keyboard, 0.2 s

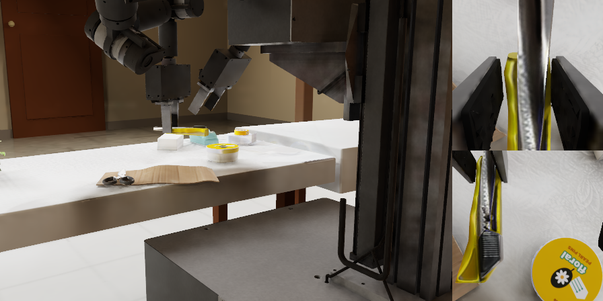R -61 115 1201, -52 83 22, 37 -1 93, 86. L -144 168 1195, 0 100 1, 38 -1 92, 25. Camera 265, 0 19 98, 100 0 0

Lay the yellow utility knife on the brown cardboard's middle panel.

R> d5 r5 w9 e2 x1 L> a1 r2 s10 e3 x7
